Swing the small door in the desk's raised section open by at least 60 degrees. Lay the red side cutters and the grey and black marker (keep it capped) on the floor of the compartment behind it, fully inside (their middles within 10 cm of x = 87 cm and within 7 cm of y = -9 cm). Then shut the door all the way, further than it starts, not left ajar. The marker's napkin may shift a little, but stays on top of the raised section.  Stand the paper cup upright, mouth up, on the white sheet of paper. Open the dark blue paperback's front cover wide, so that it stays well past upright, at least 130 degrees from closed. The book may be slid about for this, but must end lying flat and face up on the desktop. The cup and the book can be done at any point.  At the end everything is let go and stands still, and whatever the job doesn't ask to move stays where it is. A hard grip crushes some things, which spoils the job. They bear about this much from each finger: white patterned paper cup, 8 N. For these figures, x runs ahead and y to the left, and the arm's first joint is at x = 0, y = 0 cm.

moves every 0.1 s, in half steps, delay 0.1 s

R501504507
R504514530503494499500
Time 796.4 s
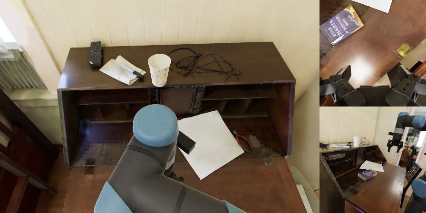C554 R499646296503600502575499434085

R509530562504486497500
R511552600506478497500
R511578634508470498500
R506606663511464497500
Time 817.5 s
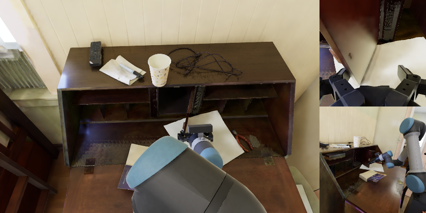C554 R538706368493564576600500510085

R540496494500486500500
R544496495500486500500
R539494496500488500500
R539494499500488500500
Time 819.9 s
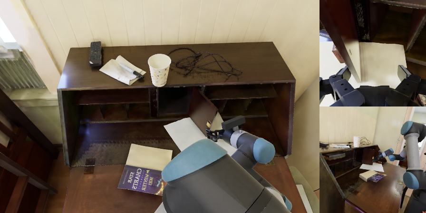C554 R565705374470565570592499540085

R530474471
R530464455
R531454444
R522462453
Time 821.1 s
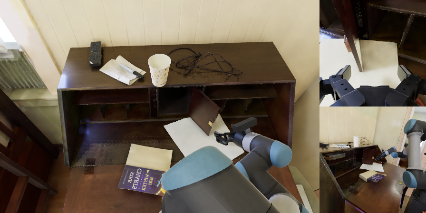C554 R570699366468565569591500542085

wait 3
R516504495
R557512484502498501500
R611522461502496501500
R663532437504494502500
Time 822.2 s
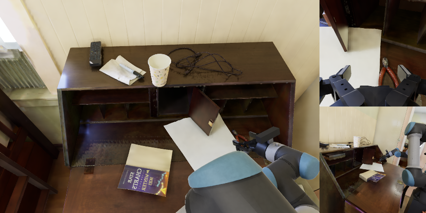C554 R595703355465563569589500545085

R570512461
R538508480
R519504490
R511504497
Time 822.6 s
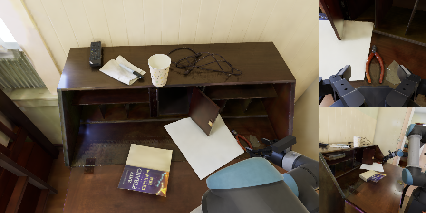C554 R603704351464561570589500546085

R505504498
R504502500
hold
hold
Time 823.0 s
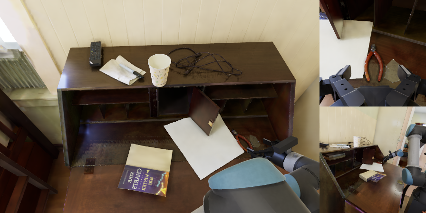C554 R604705350464561570589500546085

hold
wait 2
R493508508500500500492
R490516515500500500492
R486524522500500500492
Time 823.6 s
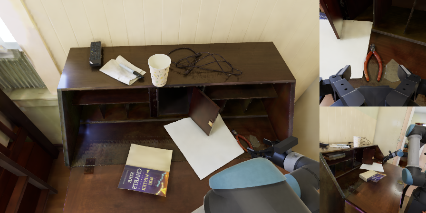C554 R604705351464561570589500546082

R486522522
R484524521500498500486
R484524521499498502488
R484524521499498502488
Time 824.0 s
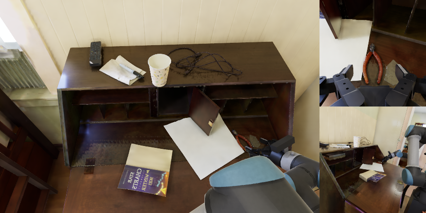C554 R603708353464561570589500546077

R484522521500498500488
R485520519
R488518518
R489518517
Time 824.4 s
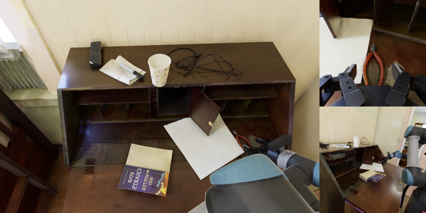C554 R601710355463561570589500546065

R490516515
R490514515
R491512513
R491512511
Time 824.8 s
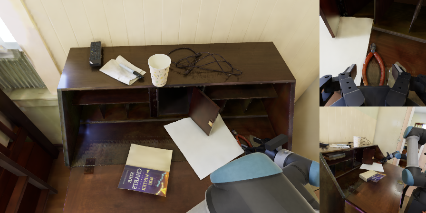C554 R600712357463561570589500546065

R492510510
R493510508
R493510508
R493508508
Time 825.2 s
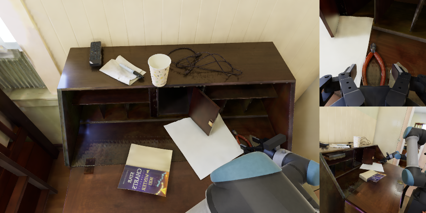C554 R600713358463561570589500546065

R493508508
R493508508
R494508506
R494506506
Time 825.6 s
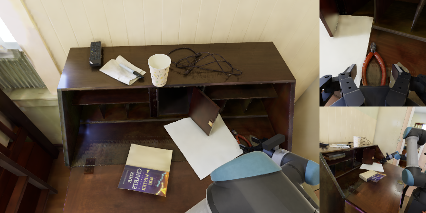C554 R599714358463561570589500546065

R494506506
R494506506
R494506506
R496508507
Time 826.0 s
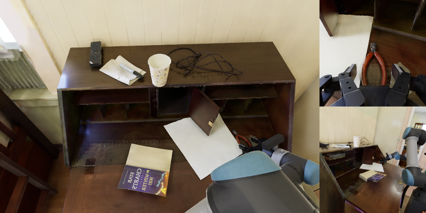C554 R599715359463561570589500546065

R496508507
R496506507
R495504504
R495502504
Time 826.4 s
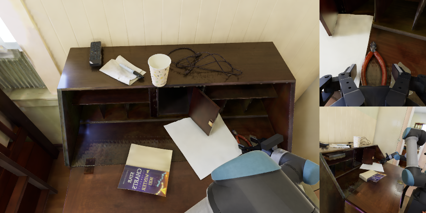C554 R599716359463561570589500546065

R496500503
R496500503
R496500503500500500460
R496500503500500500460
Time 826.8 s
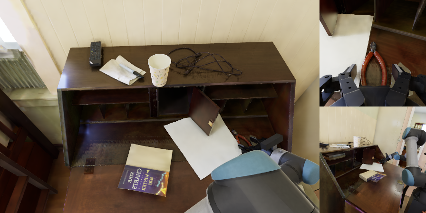C554 R599716359463561570588500547065

R497500501500500500460
hold
R498502499499500502460
R499502497499500502460
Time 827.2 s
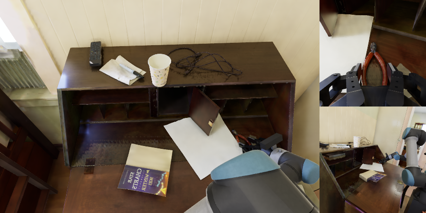C554 R599716360464561570588499547047

R499502497499500502460
R501502498500500500460
hold
hold
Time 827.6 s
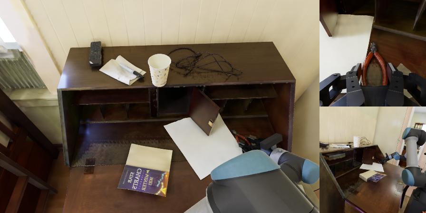C554 R599716360463561570588500547047

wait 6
R498478492
R497454485
R466428467499506502490
R435408453500510500490
R403396440500514500490
R382392432500518500490
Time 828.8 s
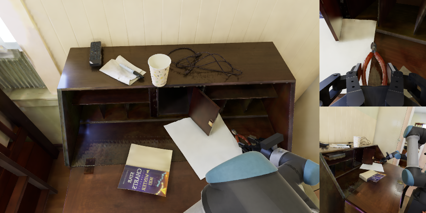C554 R592707355465561571590500544047

R404414447500514500490
R397414446501516498490
R391412445501516498490
R379402447501520498490
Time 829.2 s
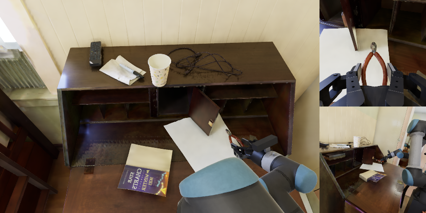C554 R579696348470561573592500538047

R365394451501524498490
R392414463501520498490
R385412480500522500490
R380410491500524500490
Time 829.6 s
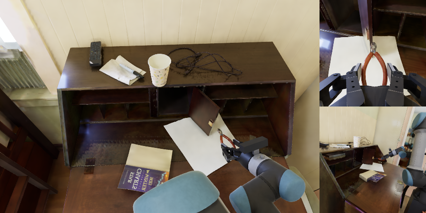C554 R565686343477562575596500529047

R367402509500528500490
R355394523501532498490
R387416522501526498490
R383414529503526499490
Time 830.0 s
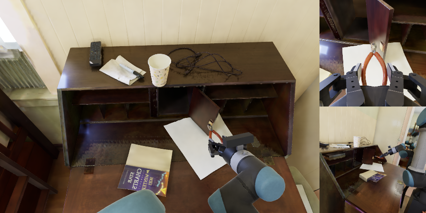C554 R551676344485562577598500519047

R380412534503528499490
R369404539503530499490
R360398542503534499490
R390418533503526499490
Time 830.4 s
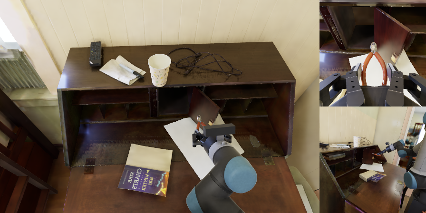C554 R537667348494562578600500508047

R407428528503522499490
R420436524503520499490
R445450517503514499490
R463462514503510499490
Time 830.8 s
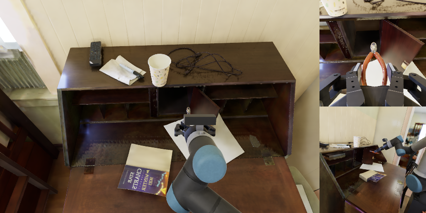C554 R526659352501562578600500498047

R477474508
R488480505
R494484503
R498486504
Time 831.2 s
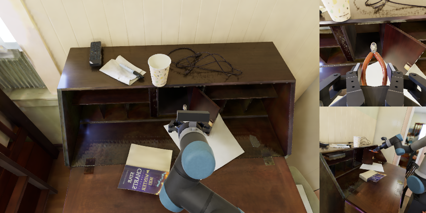C554 R523658352503562578600500496047

R498488504
R499492502
R499496502
R500498500
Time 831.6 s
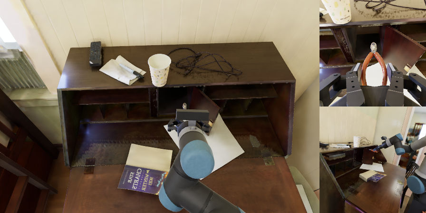C554 R523656353504561579600500496047

hold
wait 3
R503508506
R509518525
R515536556497502501490
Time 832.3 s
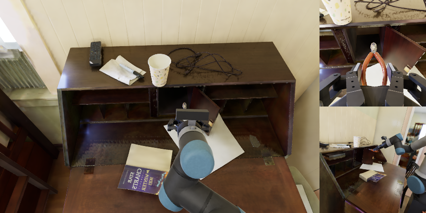C554 R523656353504561579600500496047

R519562590
R521590623497506501490
R515624650497508501490
R506656668498508499490
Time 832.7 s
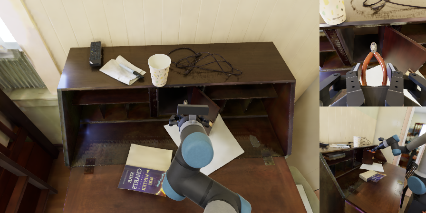C554 R526663364504562578600500494047

R492684672500510500490
R488652633500508500490
R475664623500508500490
R467670610502506501490
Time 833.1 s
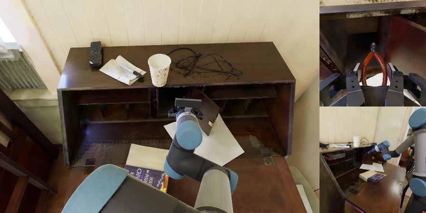C554 R525682383507562578600500491047

R460676601502506501490
R457668586502506501490
R462636564
R473596540
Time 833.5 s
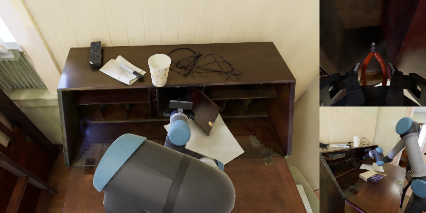C554 R521702395509562578599500488047

R483558523
R490532510
R494518503
R497510501
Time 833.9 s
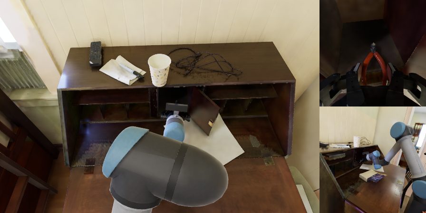C554 R519708397510562578599500488047

R497508501
R498506499
hold
hold
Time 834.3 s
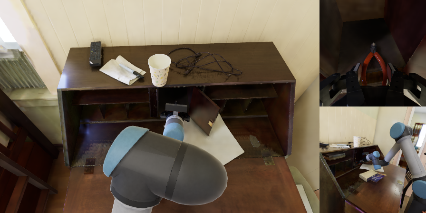C554 R519709397510562578599500488047

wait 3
R503500511500504500490
R505502523500508500490
R508502534500512500490
R507504541500514500490
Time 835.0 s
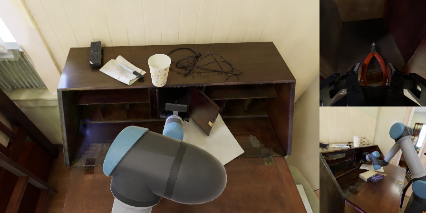C554 R519709399511562578599500486047

R508504543500516500490
R509504546500516500490
R508504548500514500490
R509504550500514500490
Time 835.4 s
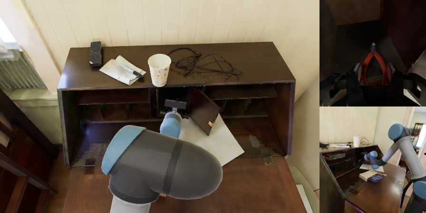C554 R520710405517561577598500479047

R509504550500514500490
R509506550500514500490
R509506546500514500490
R507506545500510500490
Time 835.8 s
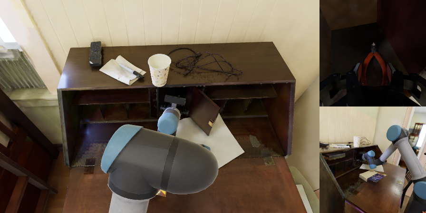C554 R521710410521561576596500473047

R505506544500506500490
R504504543
R505504541
R504504539
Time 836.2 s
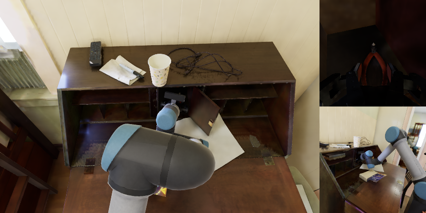C554 R522711415523561576596500471047

R503504536
R503504531
R502504529
R502504526
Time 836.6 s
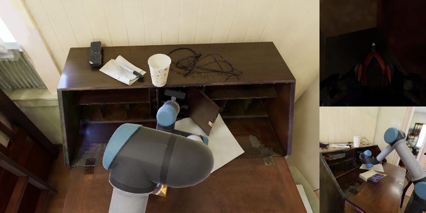C554 R522711419523561576596500471047

R501504523
R502502522498502499490
R502502517
R501502514
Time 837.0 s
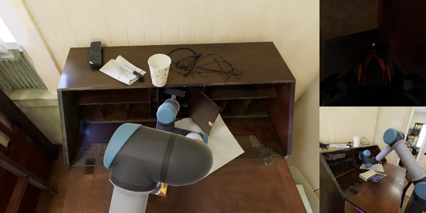C554 R522712422523561575596500471047

R502504513
R503504511
R503504511
R503504511
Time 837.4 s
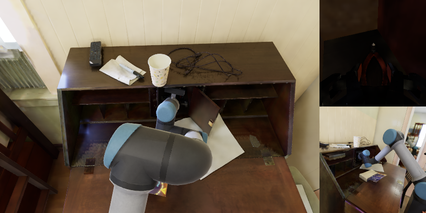C554 R523712423524562575596499470047

R503504511
R504504509
R504504509
R504504509
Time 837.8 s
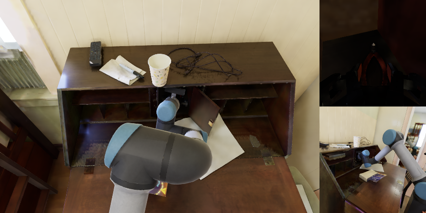C554 R523712424524562575596499470047

R504504509
R504504509
R502506508
R502506508
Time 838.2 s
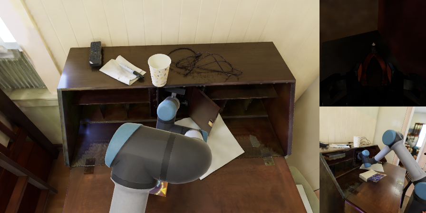C554 R523713425524562575596499470047

R503506506
R503506506
R503504506
R504504505
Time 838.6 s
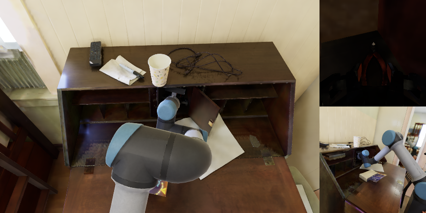C554 R524713426524562575596499470047

R503504504
R504502502500500500514
R502502501500500500509
R502502501500500500509
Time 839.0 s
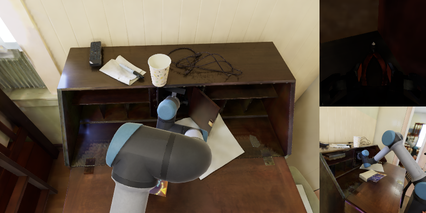C554 R524713426524562575596499470047

R502502501500500500509
R502502501500500500507
hold
hold
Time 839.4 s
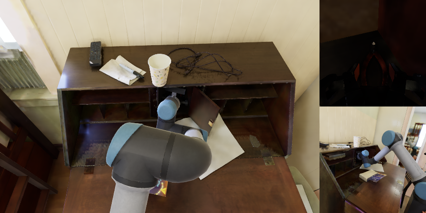C554 R524714426524562575596499470055

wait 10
R497492489
R493486480
R490480469
R488476464
R486476463
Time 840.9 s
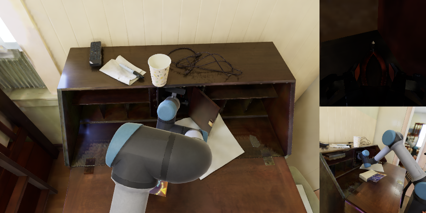C554 R523713424524562575596499470055

R490480460
R493484455
R497486452
R498490451
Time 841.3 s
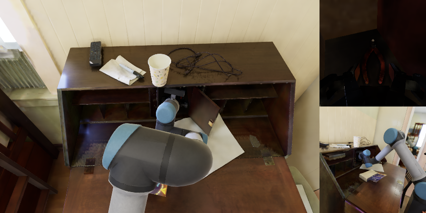C554 R522711419524562575596499470055

R499490449
R500492450
R501492448
R501492448
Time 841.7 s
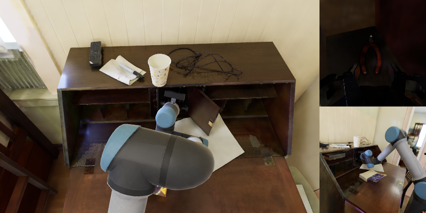C554 R522710413524562575596499470055

R499490449
R496488450
R496486450
R493484450
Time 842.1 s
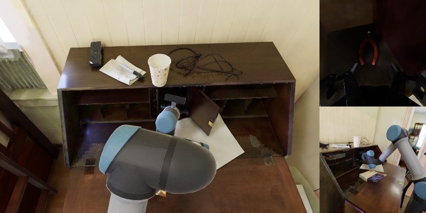C554 R522709408524562575596499470055

R493484450
R493484450
R491484450
R492484452
